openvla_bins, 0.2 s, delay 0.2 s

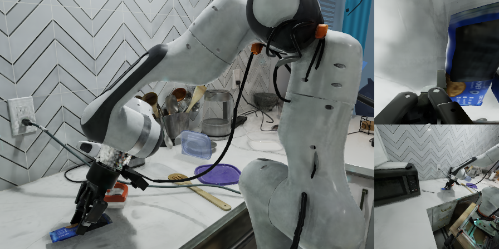R -270 251 766, -43 90 -6, 54 20 -82, 46. Camera 483, 0 -96 -26

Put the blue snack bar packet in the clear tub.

152 97 148 127 157 135 18
